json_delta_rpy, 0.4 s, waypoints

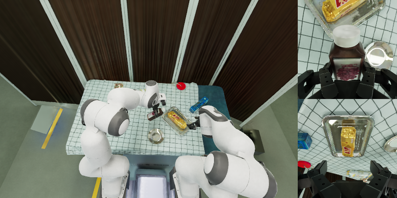R 351 -300 175, 47 41 -78, -66 75 0, 85. L 434 -36 139, -13 -15 -98, -98 -14 15, 53. Camera -155 31 1224, 55 -1 -83, 1 -100 2

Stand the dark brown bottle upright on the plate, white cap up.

{"right": {"position": {"x": 0.2, "y": 0.5, "z": 0.2}, "rotation": {"roll": 0.2, "pitch": 0.0, "yaw": 0.1}}, "left": {"position": {"x": -64.9, "y": 1.5, "z": 8.4}, "rotation": {"roll": -24.9, "pitch": -3.9, "yaw": -7.6}, "grip": 0.16}}
